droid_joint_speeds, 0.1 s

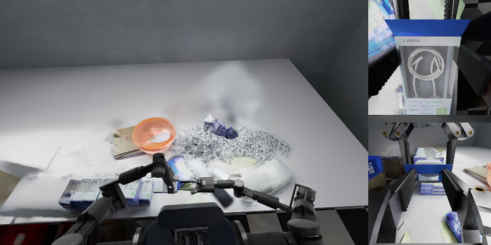R joints -59 56 21 -93 142 30 -105, 386 15 199, 9 99 -11, 100 -9 -1, 37. L joints -135 -92 158 -107 -48 109 6, 388 62 181, -1 -17 -99, -100 8 0, 69. Camera -88 20 1280, 67 -3 -74, -6 -100 -1

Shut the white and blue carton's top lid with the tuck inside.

[-0.01, -0.02, 0.01, -0.01, 0.01, 0.01, -0.01, 0.51, 0.00, 0.00, 0.00, 0.00, 0.00, 0.00, 0.00, 0.16]
